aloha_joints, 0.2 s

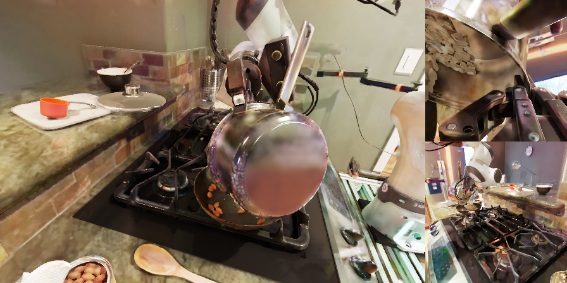R joints 33 -2 -32 -130 76 91 -19, 454 269 271, -16 97 -17, 32 21 92, 7. Camera 410 584 387, 24 -85 -48, -95 -30 6
[0.569, -0.032, -0.550, -2.267, 1.333, 1.585, -0.340, 0.08]

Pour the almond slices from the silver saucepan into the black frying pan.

[0.537, 0.048, -0.582, -2.238, 1.416, 1.443, -0.341, 0.00]
